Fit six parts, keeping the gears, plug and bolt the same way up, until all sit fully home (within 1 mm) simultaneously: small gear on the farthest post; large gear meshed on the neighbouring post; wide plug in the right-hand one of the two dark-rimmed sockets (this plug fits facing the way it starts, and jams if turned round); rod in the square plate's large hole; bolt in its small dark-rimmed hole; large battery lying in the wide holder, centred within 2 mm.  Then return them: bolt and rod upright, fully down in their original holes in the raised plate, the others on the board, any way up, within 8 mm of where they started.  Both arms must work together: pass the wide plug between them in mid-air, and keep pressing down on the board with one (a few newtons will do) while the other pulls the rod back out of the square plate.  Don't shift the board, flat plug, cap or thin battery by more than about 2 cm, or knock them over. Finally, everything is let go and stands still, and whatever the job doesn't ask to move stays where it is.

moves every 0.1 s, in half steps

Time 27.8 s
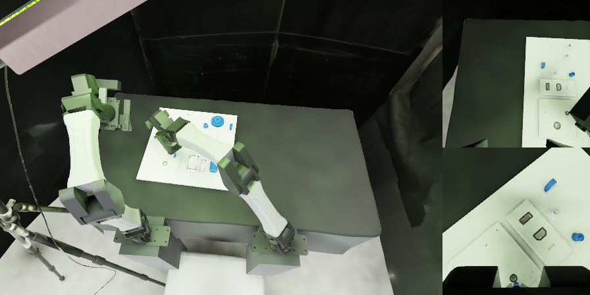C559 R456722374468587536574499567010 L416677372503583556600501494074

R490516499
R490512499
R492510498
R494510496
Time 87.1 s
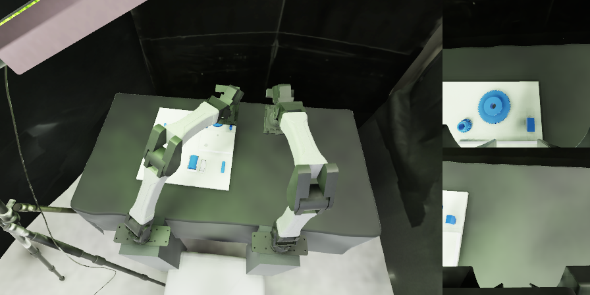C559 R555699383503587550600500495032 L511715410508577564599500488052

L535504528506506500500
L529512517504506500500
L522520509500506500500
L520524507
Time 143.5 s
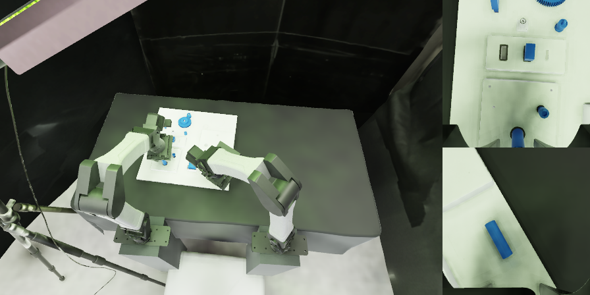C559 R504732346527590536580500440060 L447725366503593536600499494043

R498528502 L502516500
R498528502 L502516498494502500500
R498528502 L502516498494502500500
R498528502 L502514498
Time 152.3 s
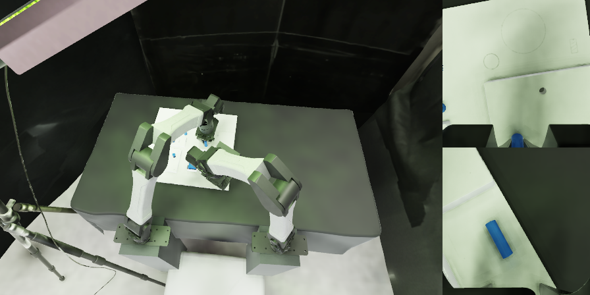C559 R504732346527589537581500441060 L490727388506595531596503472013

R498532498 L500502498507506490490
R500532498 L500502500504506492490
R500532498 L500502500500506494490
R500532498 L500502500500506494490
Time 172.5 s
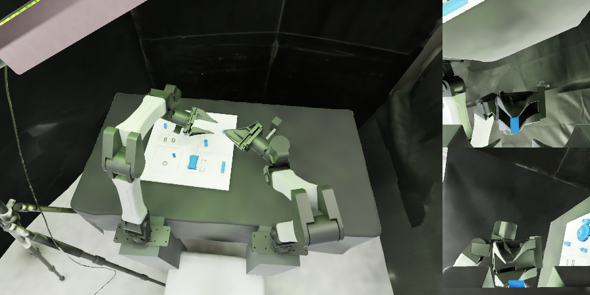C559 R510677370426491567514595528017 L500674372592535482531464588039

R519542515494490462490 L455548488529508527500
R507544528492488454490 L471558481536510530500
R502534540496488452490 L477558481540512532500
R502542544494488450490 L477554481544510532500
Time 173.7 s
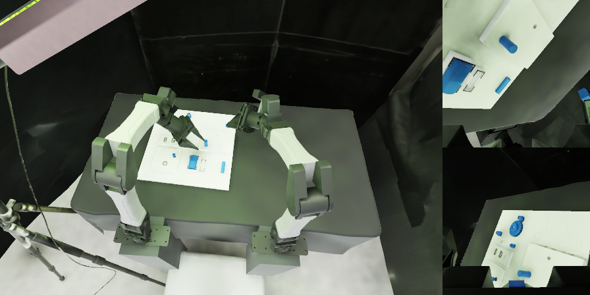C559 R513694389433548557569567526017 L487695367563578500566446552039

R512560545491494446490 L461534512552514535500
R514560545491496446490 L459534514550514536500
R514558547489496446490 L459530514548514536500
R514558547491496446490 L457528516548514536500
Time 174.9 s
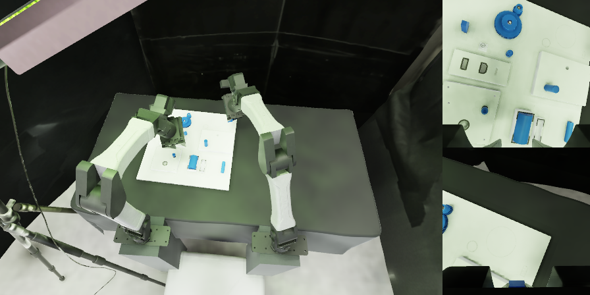C559 R515716411477586545595509531017 L465704371516590541597478510039

R515588515493498472490 L437506525540508544500
R511580513495500482490 L437514525540510544500
R505556512499500490490 L453536524532506532500
R499544510500500494490 L471548521525504521500
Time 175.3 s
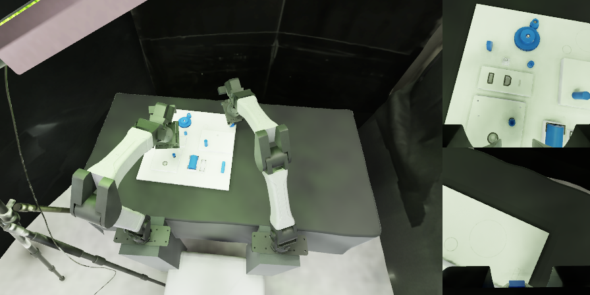C559 R517724411485589542595502531017 L457709372501585552600497503039

R497542510 L487548521518504509500
R495542510 L497530520516502503500
R495540510 L503522520516502499500
R495540510 L505522518514502499500
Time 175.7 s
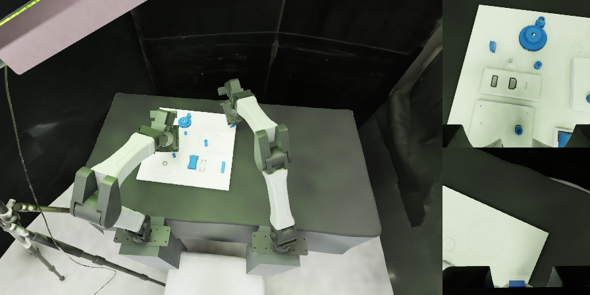C559 R518725412485590542595502531017 L455714374498583556600500502039

R494540508 L505530512510502498500
R494540508 L504530506506502498500
R494540508 L506528506506502498500
R494538508500498496490 L506530506
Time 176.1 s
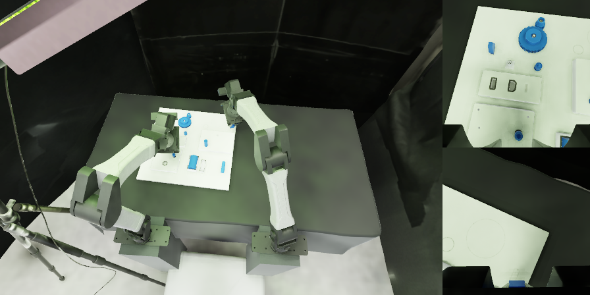C559 R518726412485590542595501531017 L455717374499582558600500502039

R492538508 L504534504
R494536506 L504536502
R494526504 L504530500
R494520506 L504522500
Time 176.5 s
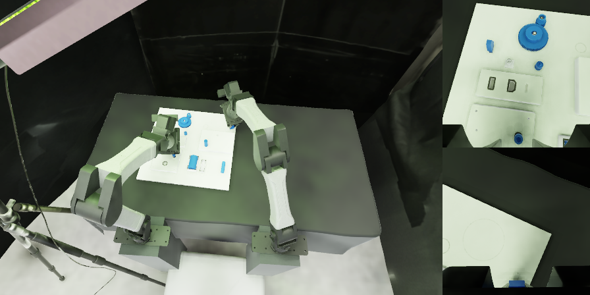C559 R518728412486590541595501531017 L455719375499581558600500502039

R494518506 L504518500
R494518504 L504516500
R496518502 L502518498
R498514502 L502518496
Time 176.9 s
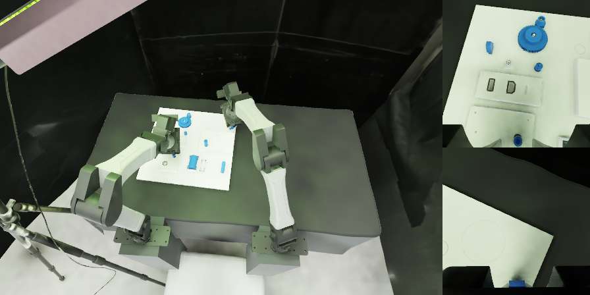C559 R517730412486590542595500531017 L455720375499581559600500502039

R500506502 L502516496
L504510498
L504502502
hold
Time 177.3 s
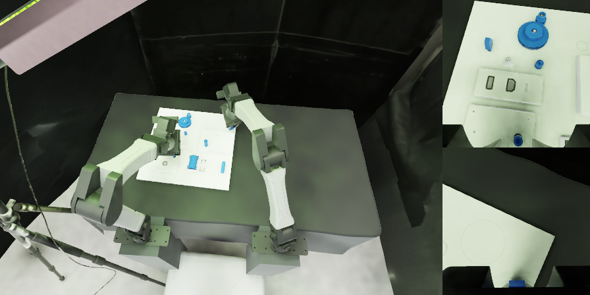C559 R517731412486590541595500532017 L455721375499581559600500502039

hold
hold
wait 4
R500498500498500500523 L502514496
R500496502498500500523 L504526496
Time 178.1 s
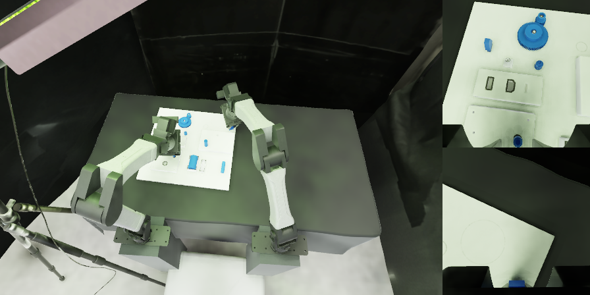C559 R517731412486590541595500532028 L455722375499581559600500501039

R500496500498500500522 L504534496
R500490500 L504532502
R500464500504500504500 L504518508
R498444504508500504500 L505502512
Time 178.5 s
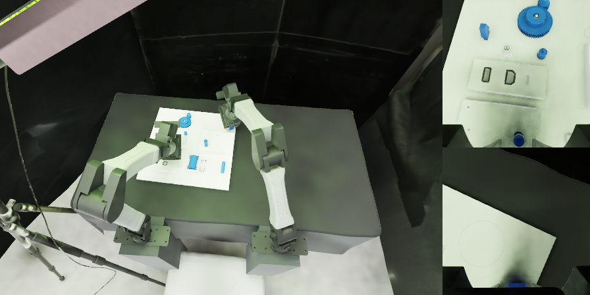C559 R517732413487590541595500532040 L455728373499582557600501501039

R498426504512500505500 L505494512506498498500
R498406506516500507500 L504494510
R504386496510502505500 L502496508
R509368486504502502500 L502496506
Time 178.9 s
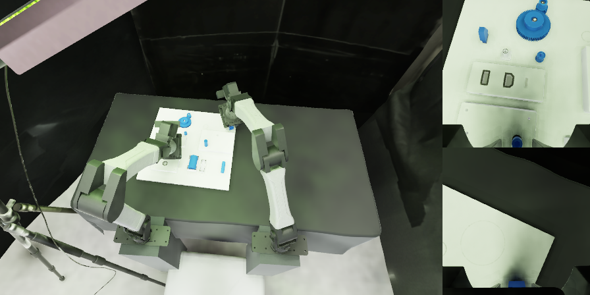C559 R517729413487590541595500532040 L456727374499581558600500501039

R531366470502508502500 L500496504
R552378451504514502500
R561406437500516502500
R577424430500522500500
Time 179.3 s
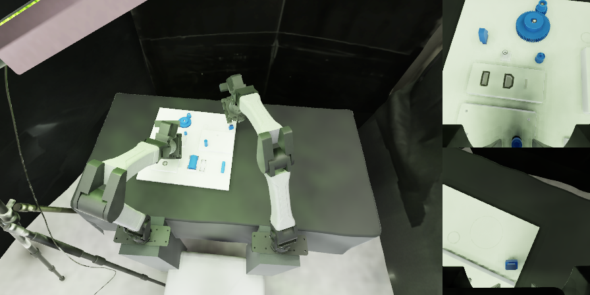C559 R521716409487589543596499529040 L456727374500581558600500501039

R581436434502524502500
R573446438504524502500
R569440444508524504500
R568434453514526505500
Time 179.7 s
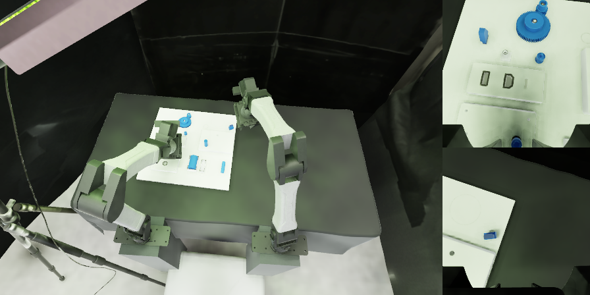C559 R533713399493591541598499520040 L456727374500581558600500501039

R564434457514524505500
R568434457516524505500
R566438457516524505500
R562444455514522505500
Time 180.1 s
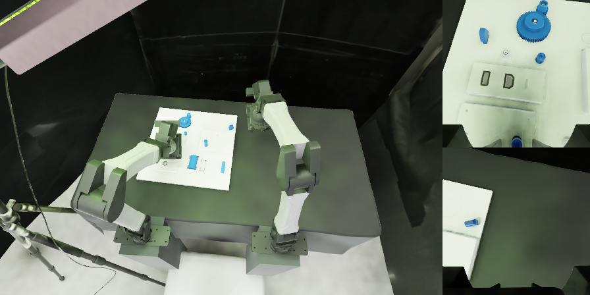C559 R543708392497590544600499510040 L456727374499581559600500501039

R542452468512518503500
R535456474512516503500
R529462473510514503500
R530466468508514504500
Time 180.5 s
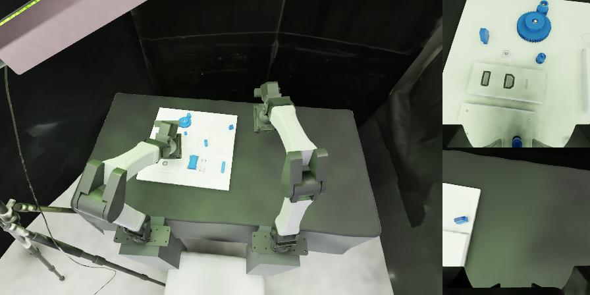C559 R549705389499589546600499504040 L456727374499581559600500502039

R531462470510514503500
R527462473510512503500
R523464475508512504500
R519468477508510504500
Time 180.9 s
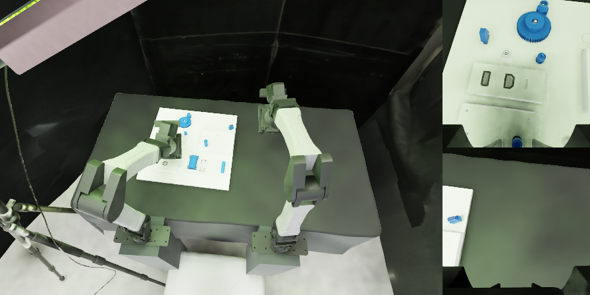C559 R552703387501588547600499501040 L456727374499581559600500502039

R519470475506510504500
R519472473506510504500
R517470473506510504500
R511472475506508504500
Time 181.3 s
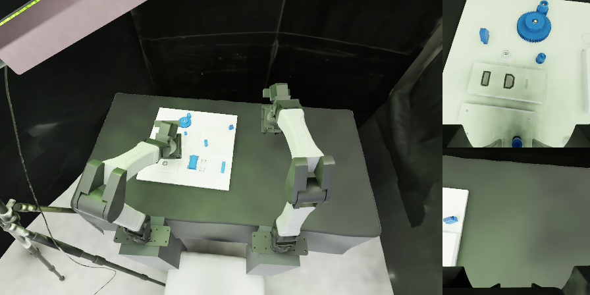C559 R554702386502588548600499498040 L456727374499581559600500502039

R507474478506506504500
R505478478504506504500
R505478480504506504500
R505478480504506504500
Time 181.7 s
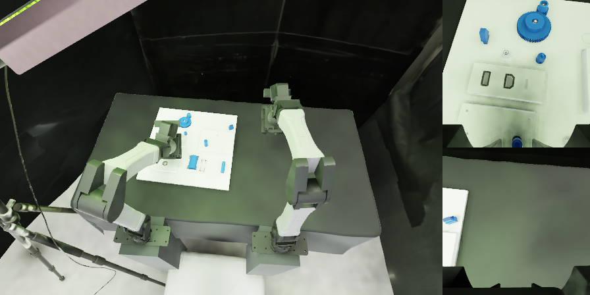C559 R555702385502588548600499498040 L456727374499581559600500502039

R505478480504506504500
R503480484504506504500
R501486488
R500498492
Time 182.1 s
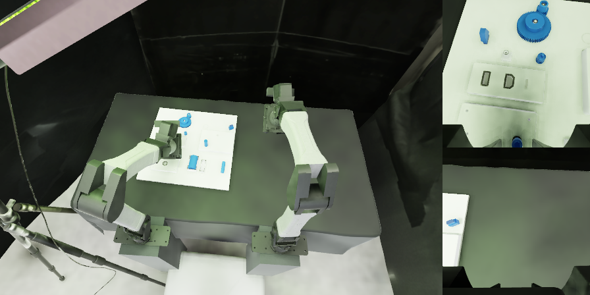C559 R555698384502586551600500495040 L456727374499581559600500502039

R500506492
R500508494
R500506496
R500504500
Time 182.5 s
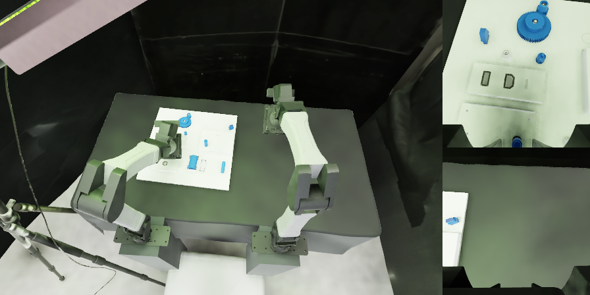C559 R555699383502587550600500495040 L456727374499581559600500502039

hold
hold
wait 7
L500500500500500500462
L500500502500500500462
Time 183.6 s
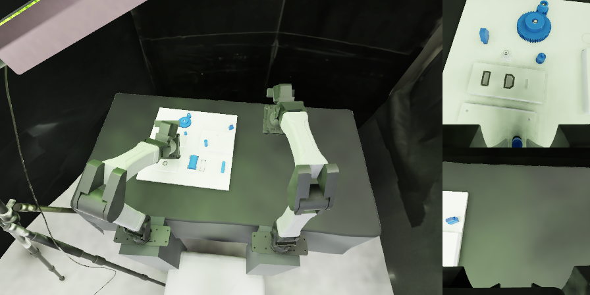C559 R555699383502587550600500495040 L456727374499581559600500502017

L500500502500500500476
L502500502500500500491
L502500500500500500491
L500500500500500500491
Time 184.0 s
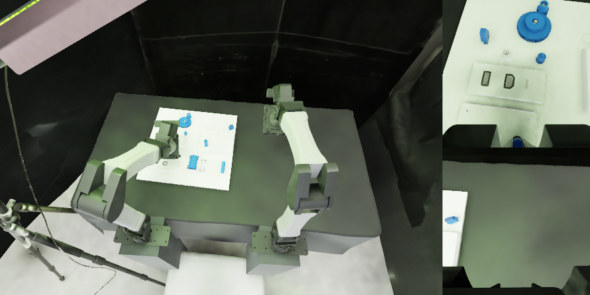C559 R555699383502587549600500495040 L456727374499581559600500502010

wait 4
L498486502
L496474500
L496462500
L496454500
L500436502
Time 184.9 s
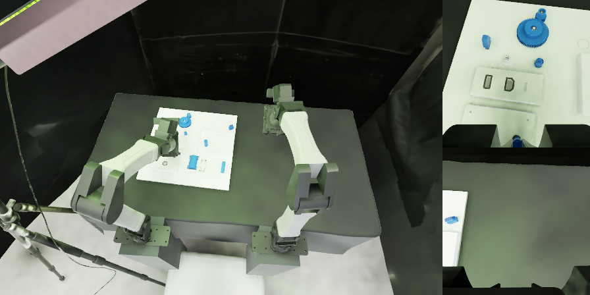C559 R555699383502587549600500495040 L456722375499581559600500502010

L502426500
L524426505494500502491
L549432512488500505491
L565456517484500505491
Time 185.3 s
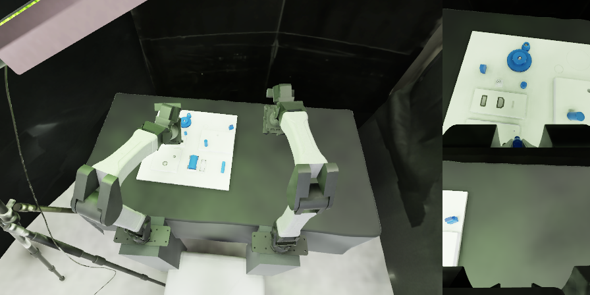C559 R555699383502587549600500495040 L463705382502577564600498500010

L567492517478498507491
L550520507475494511491
L548532508475492513491
L551530515479492511491
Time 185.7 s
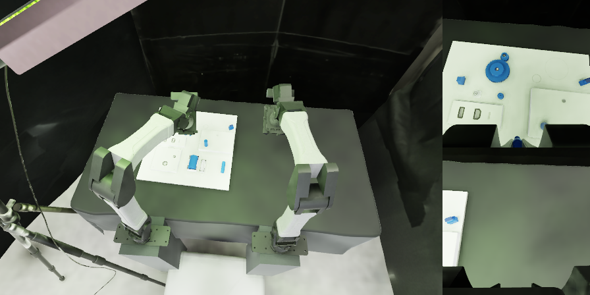C559 R555699383502587549600500495040 L476702388501580560600499499010

L557524523482494509491
L535526512484494509491
L535528514484494509491
L539532516485494511491
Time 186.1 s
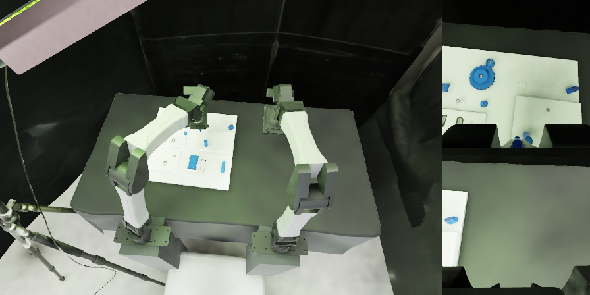C559 R555699383502587549600500495040 L485702393500581558600500500010

L551534525485496511491
L557552523485498511491
L553566517483498511491
L526562507483496511491
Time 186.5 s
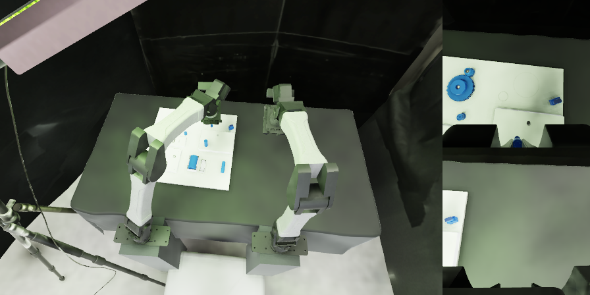C559 R555699383502587549600500495040 L497705400499582557600501500010

L518564503485496511491
L512560501487496511491
L518558507488496509491
L514552503488498509491
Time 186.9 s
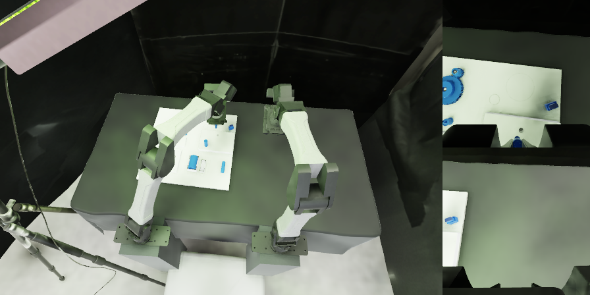C559 R555699383502587550600500495040 L501710402498584555600502501010

L504554496488498509491
L496554492490498508491
L494554492490498508491
L494560492490498508491
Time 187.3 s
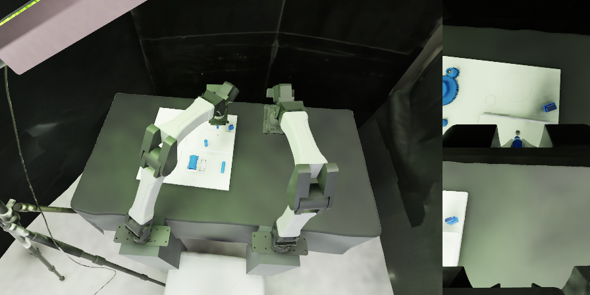C559 R555699383502587550600500495040 L502712403497584554600503501010

L496566492490498506491
L498568494490498506491
L498570494490498506491
L498568494492498506491
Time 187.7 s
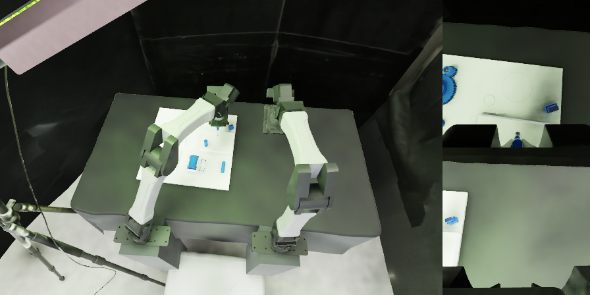C559 R555699383502587550600500495040 L502715403497584554600503501010

L498562492492500506491
L496556492492500506491
L498550494492500506491
L496548494492500506491
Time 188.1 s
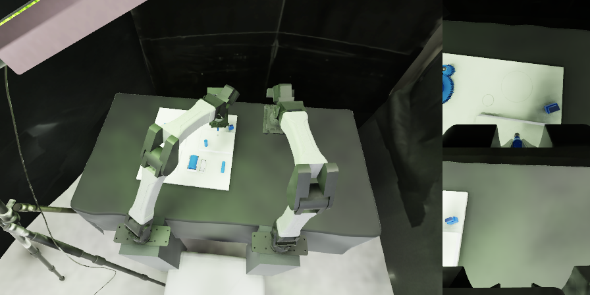C559 R555699383502587550600500495040 L502716403497584554600503501010

L496548492492500506491
L496548492492500506491
L494544492492500506491
L496532494494500504491
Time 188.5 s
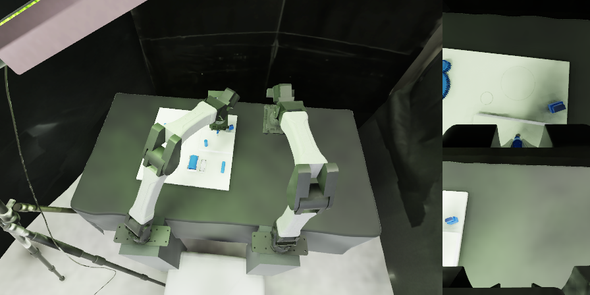C559 R555699383502587550600500495040 L502721402495586551600505501010

L498512498
hold
L502490504
L500492502
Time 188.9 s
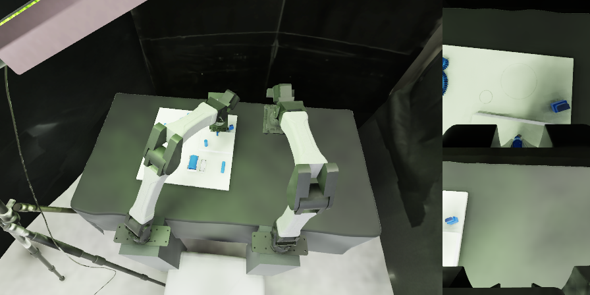C559 R555699383502587550600500495040 L502723402494586550600506501010

L500492502
L500492500
L500494500
L500494500
L500494500
L500494500
L500494500
L500498500500500500491
L498504500498500502491
L498508498
L498514498
L498514498
L498512498
L498510498
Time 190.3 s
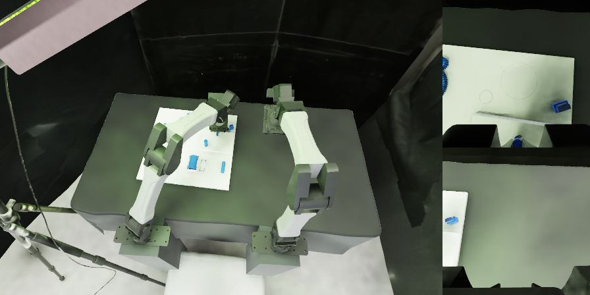C559 R555699383502587550600500495040 L502723402494586550600506501010

L500510500
L500510500
L500510500
L498508502498486502491
L498508504500472504491
L500508504500460504491
L498508500498454506491
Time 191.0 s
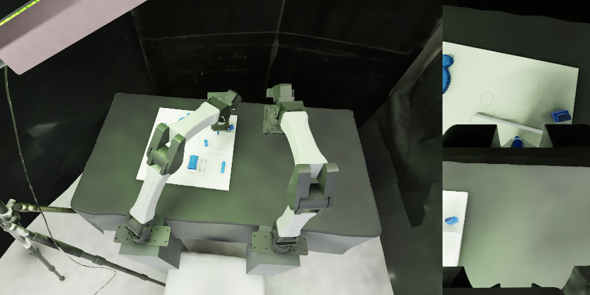C559 R555699383502587550600500495040 L503723404488585552599506513010

L496510492496478504491
L492510490494504504491
L487510487492526504491
L489510489490540502491
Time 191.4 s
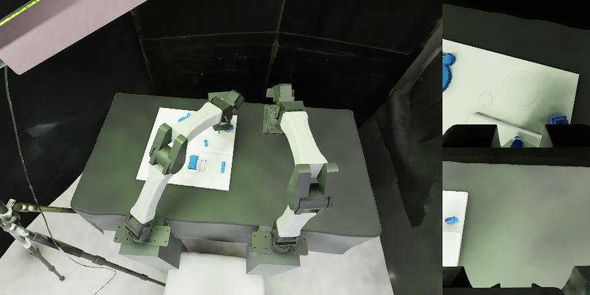C559 R555699383502587550600500495040 L503723404487584553599506515010

L493510486488548501491
L497510486486554499491
L495510486486554497491
L495510486486556495491
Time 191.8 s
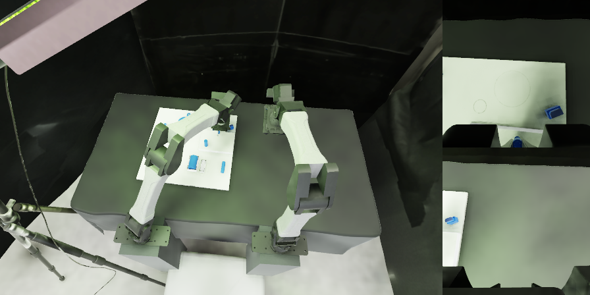C559 R555699383502587550600500495040 L504723404498584554600507493010

L493514484490542495491
L493518480496530492491
L491522480500518492491
L491524480500514492491
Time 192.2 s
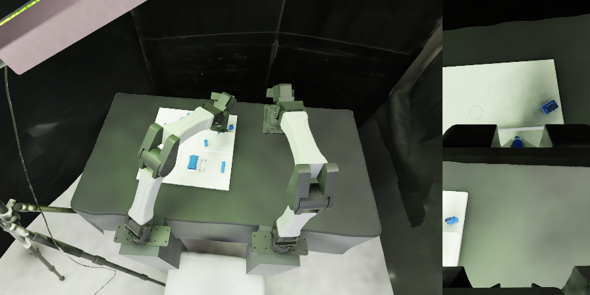C559 R555699383502587550600500495040 L503723404507581558598504482010

L491528480498510492491
L491530480498510492491
L491530480494508494491
L493530482490508497491
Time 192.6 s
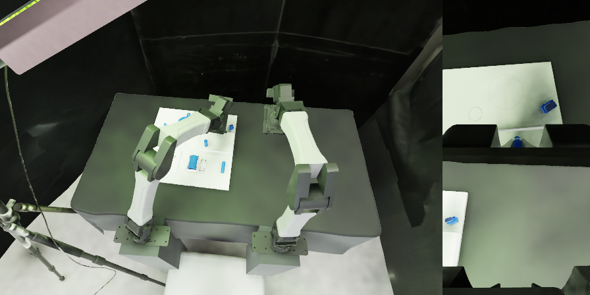C559 R555699383502587550600500495040 L503723404511577562598502481010

L493530482488508499491
L491530482486508499491
L491530480486506499491
L491530480486506501491
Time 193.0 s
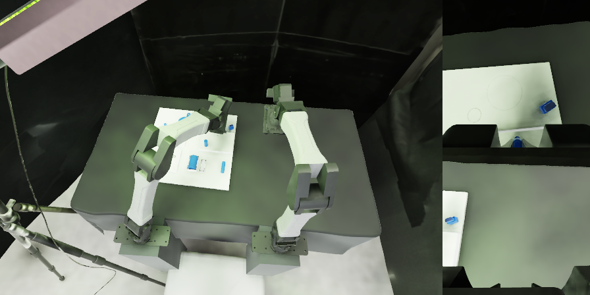C559 R555699383502587550600500495040 L503723404513577562598500479010

L493530480488504503491
L493530480488504505491
L491530480488504505491
L491530480488504505491
L493530480488504505491
L493530480488504503491
L491530480488502503491
L493506484490502502491
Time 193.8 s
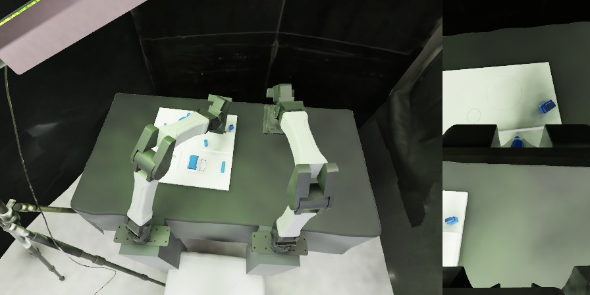C559 R555699383502587550600500495040 L503723404514577562598500479010

L495484488492502502491
L498456494496500500491
L500430498500500500491
L500432502
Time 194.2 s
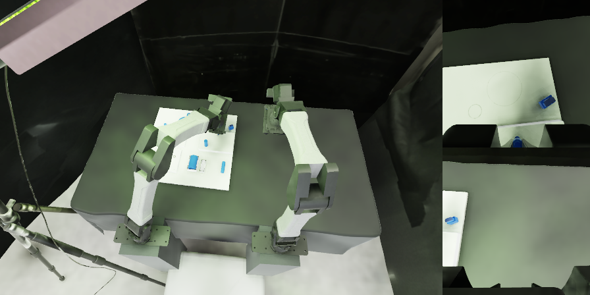C559 R555699383502587550600500495040 L503723403513579559598500478010

L504434510506498498491
L504444510506498496491
L502448508506498496491
L504450510508498496491
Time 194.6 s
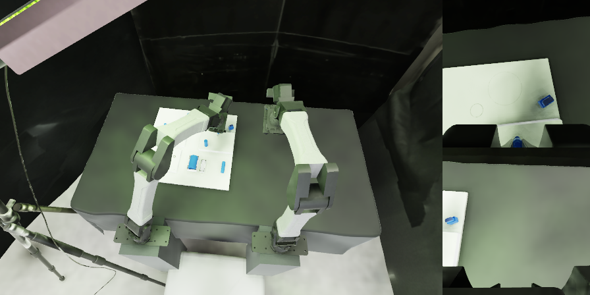C559 R555699383502587550600500495040 L503721402512580559598501478010

L505448512508498496491
L505452512508498496491
L502462510508500496491
L500476502
